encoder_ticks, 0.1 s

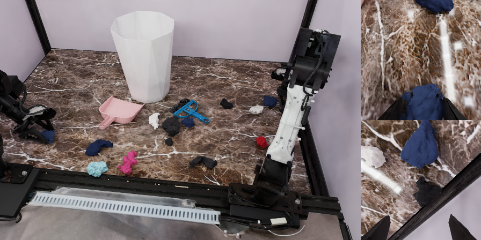R joints -15 117 93 -64 -3 -58, 380 -515 71, 5 5 -100, 64 -77 -1, 78. L joints 7 81 28 -42 36 99, 167 318 21, -1 -60 -80, -100 1 0, 51. Camera -486 -221 767, 72 9 -69, 12 -99 0
1878,3384,3106,1323,2012,1390,78,2132,2970,2371,1565,2453,3178,51

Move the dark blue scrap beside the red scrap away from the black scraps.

1872,3386,3123,1315,2003,1380,79,2129,2967,2363,1560,2462,3176,43
